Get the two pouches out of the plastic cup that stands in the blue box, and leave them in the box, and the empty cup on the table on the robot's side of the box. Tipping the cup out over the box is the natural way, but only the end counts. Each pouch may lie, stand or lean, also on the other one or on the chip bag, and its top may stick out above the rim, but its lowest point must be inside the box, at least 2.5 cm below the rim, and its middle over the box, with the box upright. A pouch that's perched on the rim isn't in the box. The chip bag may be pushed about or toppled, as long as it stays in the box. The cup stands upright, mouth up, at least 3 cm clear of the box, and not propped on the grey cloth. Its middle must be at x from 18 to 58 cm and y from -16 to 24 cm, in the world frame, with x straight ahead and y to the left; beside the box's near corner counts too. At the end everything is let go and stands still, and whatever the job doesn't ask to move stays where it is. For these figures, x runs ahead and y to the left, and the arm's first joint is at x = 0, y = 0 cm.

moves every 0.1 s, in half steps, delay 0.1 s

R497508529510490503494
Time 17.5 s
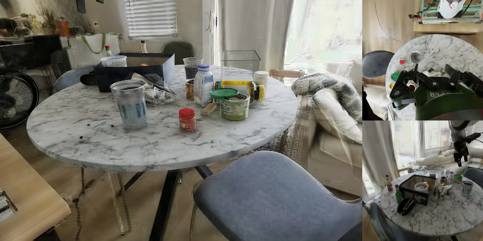C527 R440495403500594465418520553089e361402338

R496514560519478505494
R494516561519478505500
R491520570522476506494
R491524579524472507494
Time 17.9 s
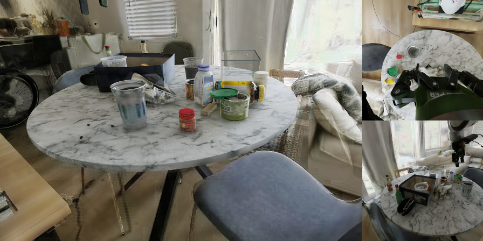C527 R440496410502596472413515547082e362402339

R492522566522476506495
R491524570523474508494
R490526577527470509494
R491522564523476508495
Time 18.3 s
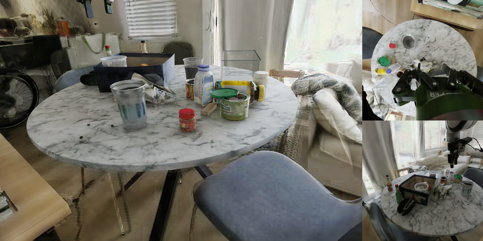C527 R439498421502599483407508537073e363402340

R492524568524474507494
R491526575527470509494
R492522561522476506495
R492526566524474507493
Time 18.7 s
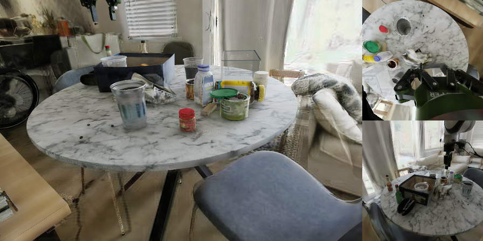C527 R438501432500600495403501524064e365402343

R491528575526470507493
R494522561522476506493
R494526567522474506494
R495526575526470507493
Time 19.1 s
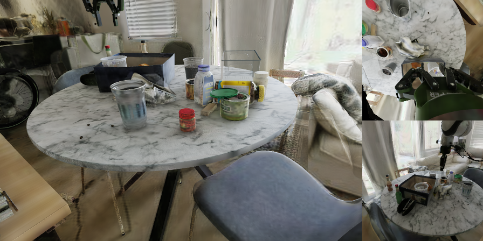C527 R436504441497600506401496511056e367403346

R497520564522476506495
R500524571524474507492
R500524582526470507492
R501518568522476506494
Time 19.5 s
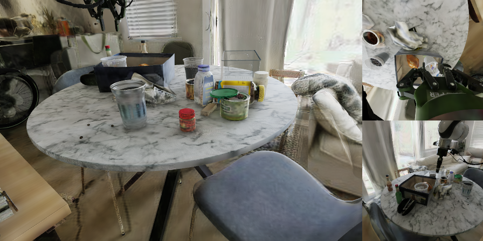C527 R435508450491598517400492497045e370404350

R502524575524474506492
R501526584528470506492
R503522568523476504494
R504526574524474506500
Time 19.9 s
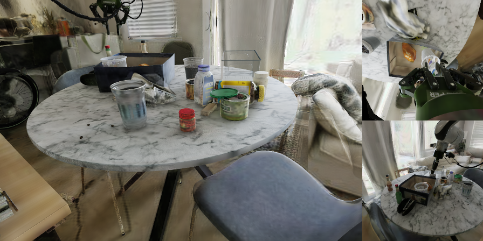C527 R434511460485595527402489483034e374406355

R501530584526470507500
R502522570523476504500
R505526571523476504500
R505526567523478504500
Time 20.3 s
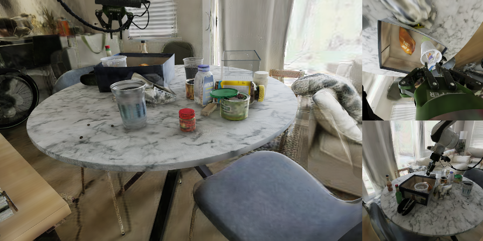C527 R432515469478591535406489469034e378409361

R504524565523478504500
R508518548517484504500
R509516544514486503500
R507512538514488503500
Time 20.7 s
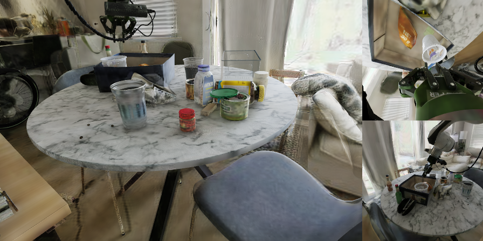C527 R432519477473587540409491459034e382412367

R504510537515488505500
R504508531512488504500
R503508529510490504500
R501506525510490504500
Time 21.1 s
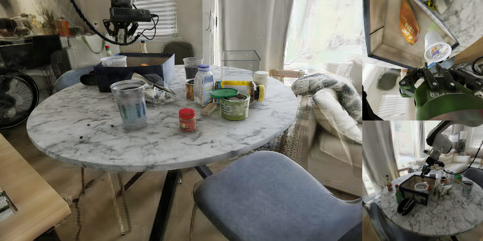C527 R432521481470585543412493454034e384414369

R500506526511490506500
R501506523511490506500
R501502519509492505500
R501500513506494504500
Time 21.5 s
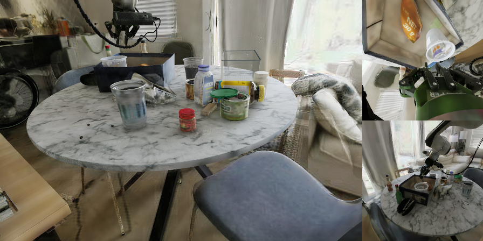C527 R432522484468583545414494450034e386416371

R501496508504496505500
R500494506504496505500
R500494504504498505500
R500496504
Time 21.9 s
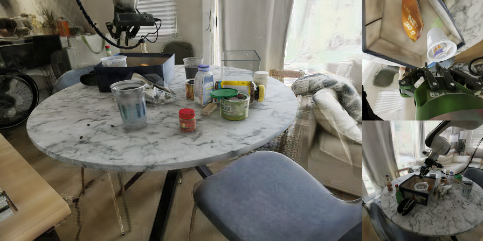C527 R432523485467583546414494449034e387417372

hold
hold
hold
hold
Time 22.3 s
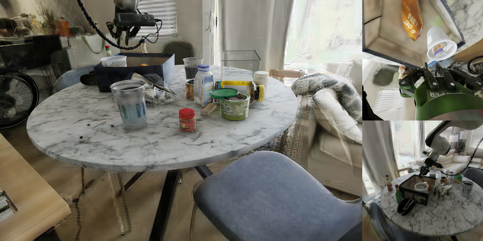C527 R432522485465581547415493448034e388417372

hold
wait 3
R498516505509500505500
R496530510520502512500
R496554512526502516500
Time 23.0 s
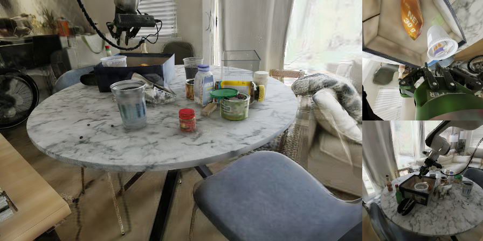C527 R432522486464579549415493448034e389418372

R497568508526502516500
R498560501517502510500
R497552497509500505500
R494540496
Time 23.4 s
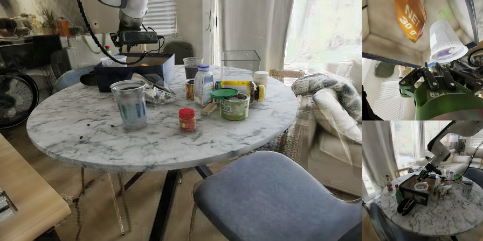C527 R432531488458570559415493448034e394422374

R493532498
R496528500
R500526500
R504526499
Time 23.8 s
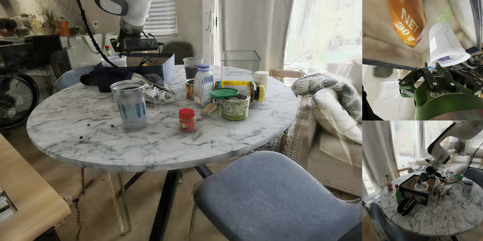C527 R431535488457568559416492447034e396424376

R506526500
R506528500
R507526502
R507520502
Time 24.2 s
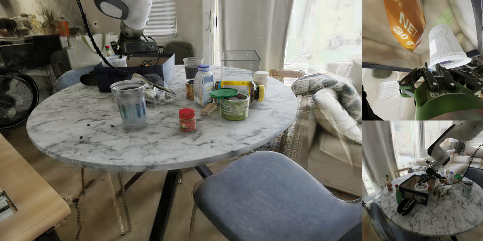C527 R430538488456568559416492447034e397425376

R507514502
R507508502
R507506502
R504506500
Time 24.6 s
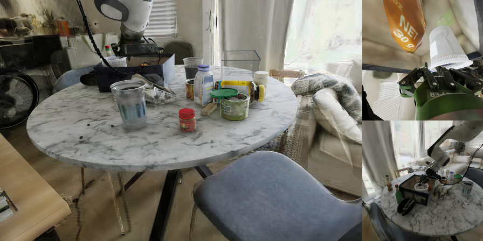C527 R431539488457568559415492447034e397425377

R502506499
R501504497
R499502496
R499500496
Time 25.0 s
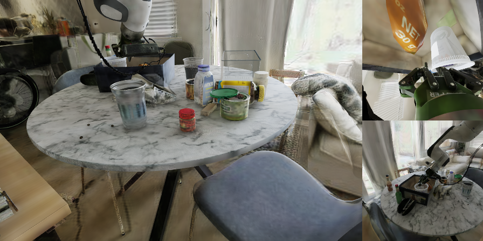C527 R431540488458569559415493448034e397426377

hold
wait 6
R499500496500500500466
R499500496500500500466
R499500498500500500469
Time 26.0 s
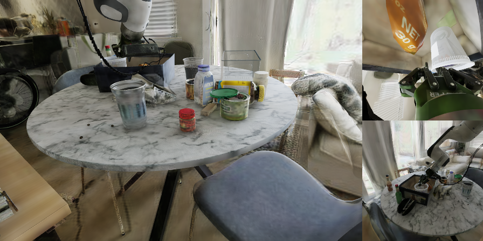C527 R431540488458569559415493448026e397426377

R499498498500500500480
R500498500500500500489
R499498498500500500492
R499498498500500500492
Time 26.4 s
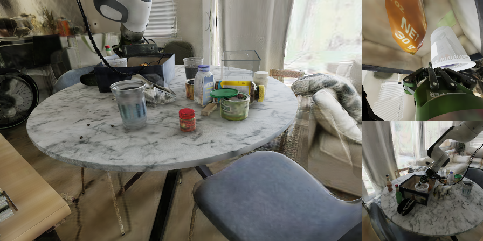C527 R431540488458569559415493448008e397426377

R499498498500500500492
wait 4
R500458500499500498492
R498418501498500494492
R497382503496498484492
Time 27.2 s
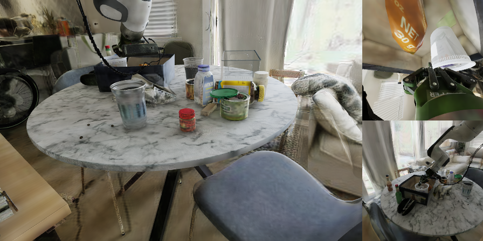C527 R431539488459569559415494448008e396424376

R493360505492496475492
R488364509488492464493
R486380514485492457493
R490408517483492453493
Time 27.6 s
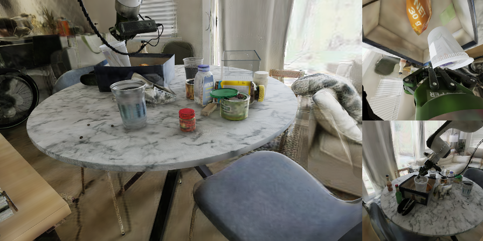C527 R432521490466575557417505445007e389417371

R494428517483492451493
R503448518483492451493
R508458520485492450493
R513468523485494450493
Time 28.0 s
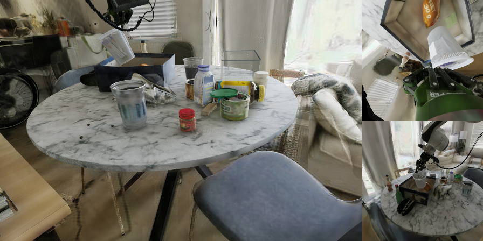C527 R431510493483585550424521439007e381413369

R517474526486494448493
R517482528486494448493
R518488529488492449493
R518496529488492449493
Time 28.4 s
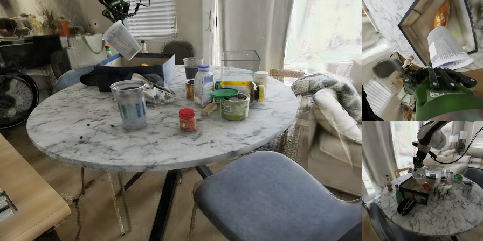C527 R433507495504590543435535432007e377412370

R521502530488492449493
R523508532488492449493
R523512536490492448493
R524516538490492448493
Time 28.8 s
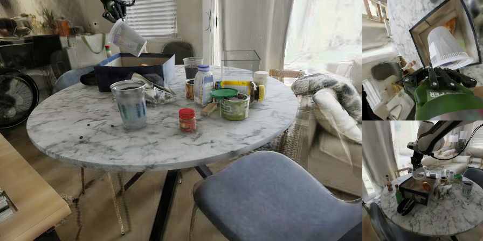C527 R435508497525589537450545426007e374412372

R522518539491492445493
R520518539491490445493
R520518539491490445493
R517516538491490445493
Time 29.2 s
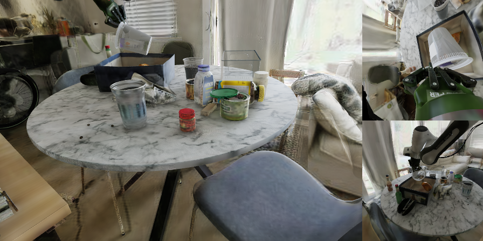C527 R437511499546583533467550420007e371414377

R517514538491490445493
R516512539493488445493
R514510540492488443493
R510508537492488441493
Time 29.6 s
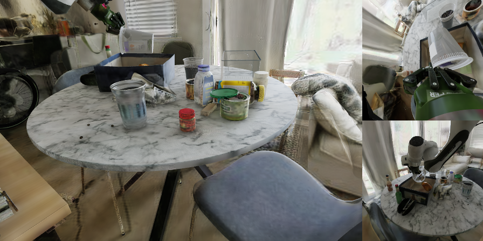C527 R437517499562572532485551415007e366417382

R510506535493490438493
R508502536493490438493
R508500536495488438493
R508498536494488436493
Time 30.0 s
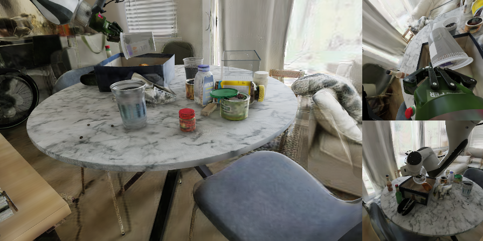C527 R437522499576557532502546411007e360421387

R510496535494486436493
R510494535495488439493
R508490536498488445493
R506486536500488451493
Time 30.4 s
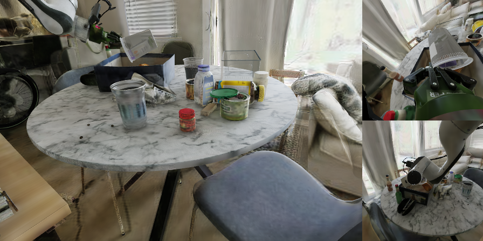C527 R438527498586538533518537409007e354426393

R506480536500486452493
R506478536501486454493
R503480535502486456493
R500480537503488464493
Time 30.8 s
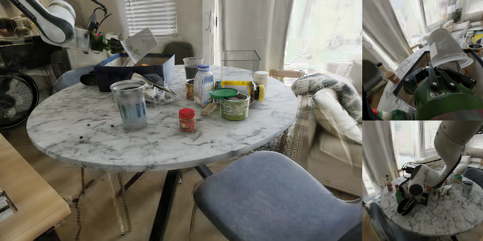C527 R439530497591524535528528408007e349431397

R495480536505490474494
R492476540508490482494
R492472540509492486494
R492470540510492487494
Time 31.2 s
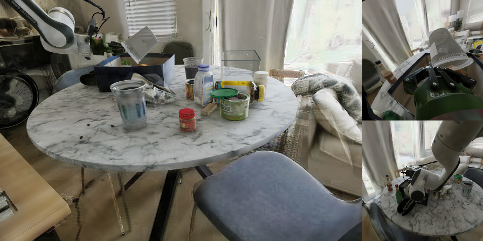C527 R440531497592517536531524408007e347434399

R492472540508492488494
R492480535507492491494
R495490526506496493494
R499496513
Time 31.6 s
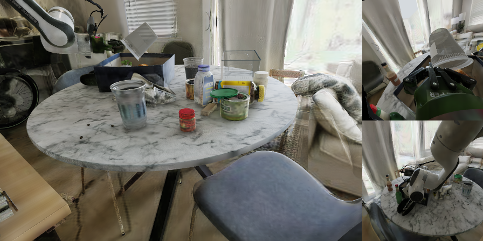C527 R439527501591512539535526410007e346435399

R502500506
R502502499
hold
hold
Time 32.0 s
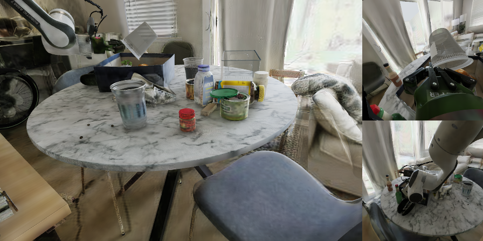C527 R439527502591510540536526410007e345436400

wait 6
R494490496500504517494
R490480496503506533494
R483470490502510549494
R481460484501510556494
R474456474502510559494
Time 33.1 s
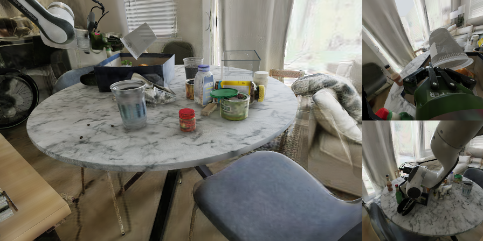C527 R438525503591520537530533410007e347432397

R466460464500510560494
R457464452500510560494
R451466446500508560494
R446470440503506561494
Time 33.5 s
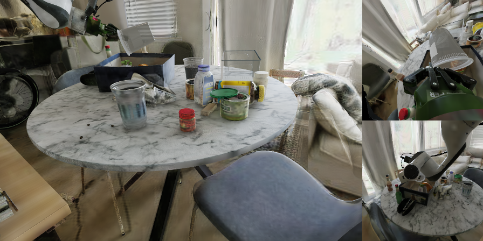C527 R435518500584543532513541410007e354422388

R444472434503506561494
R441474429503506561494
R441474427502506559494
R437474424504506559494
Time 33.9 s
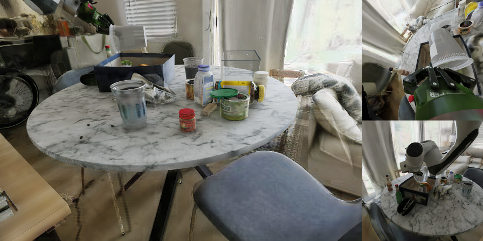C527 R429513493571564529495545411007e360413376

R437474422504504559494
R438476419506504558494
R438476419508504557494
R441476418508504557494
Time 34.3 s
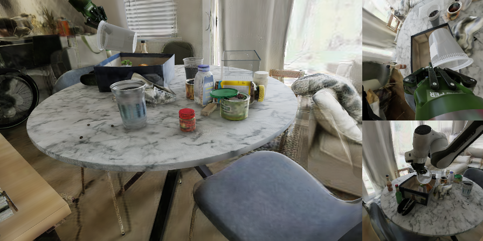C527 R421510483552581527477543413007e364407363

R441476418508504557494
R444478419509506555494
R447478416509506555494
R449482415507506555494
